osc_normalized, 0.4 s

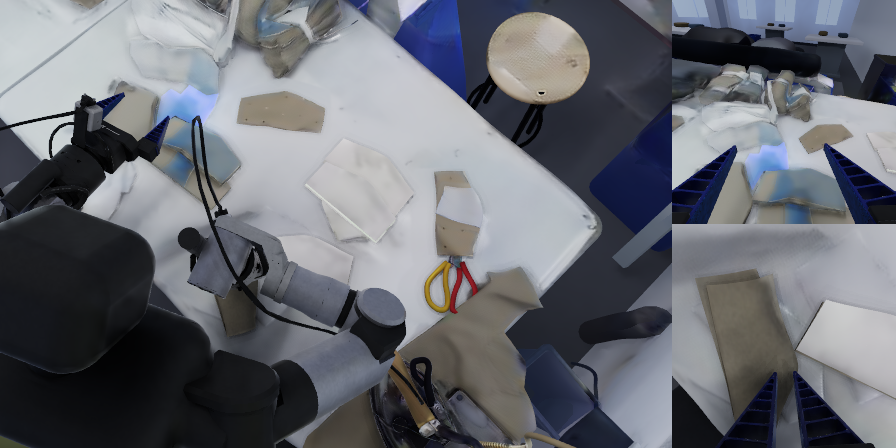R 231 -69 35, 11 8 -99, 63 -78 1, 20. L 441 203 207, 95 -17 -25, -17 -98 5, 103. Camera 60 -322 1274, 26 9 -96, 34 -94 0

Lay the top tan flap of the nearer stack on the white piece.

[0.024, -0.013, -0.042, 0.004, -0.002, -0.013, 0.59, 0.000, 0.000, 0.000, 0.000, 0.000, 0.000, -1.00]
